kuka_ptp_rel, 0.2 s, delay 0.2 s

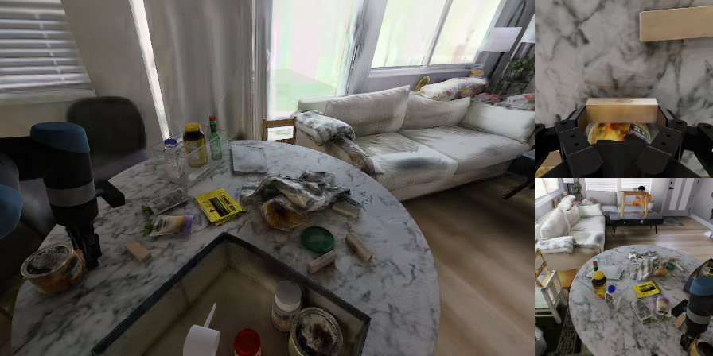R joints -193 -94 149 -132 -92 -9, 265 71 31, -21 2 -98, -7 -100 0, 73. Camera 213 -466 494, 69 46 -56, 57 -82 2

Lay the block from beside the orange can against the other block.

PTP_REL {A1 -3.23, A2 3.88, A3 -1.90, A4 -2.32, A5 -1.04, A6 -4.50}
GRIP(32.6)
